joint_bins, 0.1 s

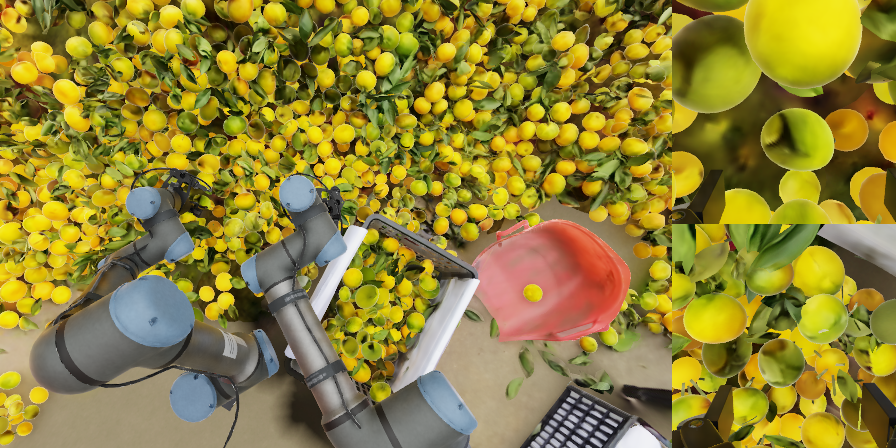R joints -30 -142 -51 -77 90 117, 525 320 265, 0 0 -100, -85 -52 1, 73. L joints -30 -114 -127 -20 85 58, 384 671 152, 15 7 -99, 2 -100 -7, 85. Camera 443 172 1344, 9 6 -99, 49 -87 -1

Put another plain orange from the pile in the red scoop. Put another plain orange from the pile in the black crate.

129 122 129 132 128 129 214 128 128 128 128 128 128 247
